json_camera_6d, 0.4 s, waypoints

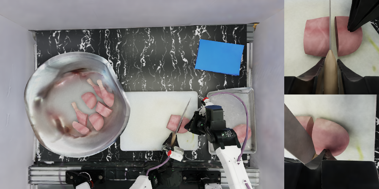R 222 154 797, -29 -10 95, 90 30 31, 0. L 158 211 814, 36 -89 27, 93 36 -6, 20. Camera 852, -1 2 -100
{"right": {"position": [0.222, 0.154, 0.797], "rotation": [0.316, -0.949, -0.003, 0.902, 0.300, 0.309], "gripper": 0.000}, "left": {"position": [0.158, 0.211, 0.814], "rotation": [0.043, -0.278, -0.960, 0.931, 0.361, -0.062], "gripper": 0.020}}

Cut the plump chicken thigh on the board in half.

{"right": {"position": [0.223, 0.156, 0.805], "rotation": [0.315, -0.949, -0.005, 0.909, 0.301, 0.287], "gripper": 0.000}, "left": {"position": [0.144, 0.212, 0.808], "rotation": [0.075, -0.210, -0.975, 0.950, 0.313, 0.006], "gripper": 0.000}}
